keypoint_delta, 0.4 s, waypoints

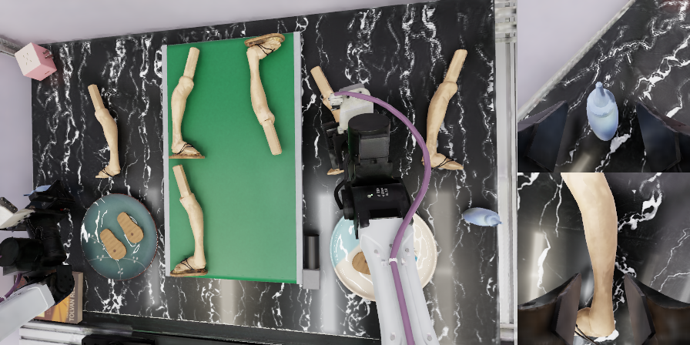R 52 682 57, -15 82 56, 97 1 25, 47. L -685 664 -63, -58 27 77, 80 1 60, 75. Camera 705, -20 98 -1, 98 20 0

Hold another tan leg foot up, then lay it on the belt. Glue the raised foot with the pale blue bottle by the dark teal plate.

R500500500544500511456500489 L501501501465499475531500523
